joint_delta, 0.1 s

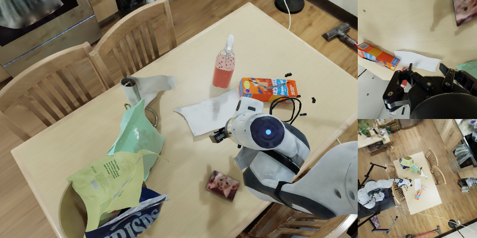R joints 34 48 -29 -114 1 176 25, 682 30 117, 38 -23 -90, 21 97 -15, 88. Camera 499 395 918, 35 -29 -89, -64 -77 0

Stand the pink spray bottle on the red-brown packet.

R546581432560542510590501
